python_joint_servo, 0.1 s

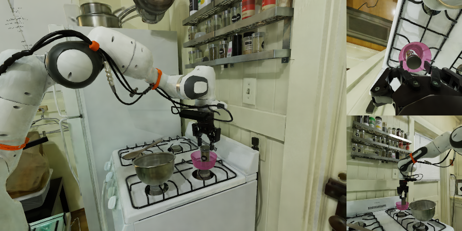R joints 1 30 10 -86 -6 115 -6, 692 100 148, 0 0 -100, -29 96 0, 65. Camera 273 -532 468, 38 90 -22, 91 -40 -6
arm.servo_j([0.011, 0.525, 0.167, -1.497, -0.098, 2.006, -0.113])
arm.gripper.move(0.065)

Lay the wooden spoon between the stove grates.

arm.servo_j([0.035, 0.459, 0.178, -1.513, -0.094, 1.946, -0.098])
arm.gripper.move(0.064)
